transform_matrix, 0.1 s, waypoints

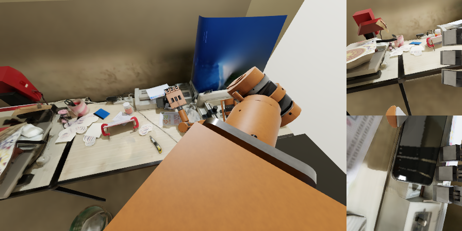R 561 -602 85, 27 -14 -95, -16 97 -19, 66, tips -131 -42 140, -178 -129 127, -149 -154 125, -118 -174 116. L 431 435 221, 93 2 -38, 14 -95 29, 87, tips -133 49 137, -180 148 125, -155 177 124, -127 200 113. Base. Head -52 48. Camera 66 -48 783, 41 -51 -76, -78 -62 0
right matrix: -0.950 -0.164 0.267 0.561 -0.207 0.968 -0.143 -0.602 -0.235 -0.191 -0.953 0.085; gripper: 0.066; thumb: -0.131 -0.042 0.140; index: -0.178 -0.129 0.127; middle: -0.149 -0.154 0.125; ring: -0.118 -0.174 0.116
left matrix: 0.351 0.136 0.927 0.431 0.318 -0.948 0.019 0.435 0.881 0.288 -0.376 0.221; gripper: 0.087; thumb: -0.133 0.049 0.137; index: -0.180 0.148 0.125; middle: -0.155 0.177 0.124; ring: -0.127 0.200 0.113
base: 0.000 0.000 0.000
head: -0.902 0.839

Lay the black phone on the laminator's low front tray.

right matrix: -0.950 -0.162 0.266 0.564 -0.205 0.968 -0.144 -0.607 -0.235 -0.191 -0.953 0.085; gripper: 0.064; thumb: -0.132 -0.042 0.140; index: -0.179 -0.129 0.126; ring: -0.119 -0.175 0.115
left matrix: 0.349 0.135 0.927 0.431 0.318 -0.948 0.018 0.436 0.881 0.289 -0.374 0.221; thumb: -0.133 0.049 0.136; index: -0.181 0.149 0.125; ring: -0.127 0.201 0.113
head: -0.898 0.837
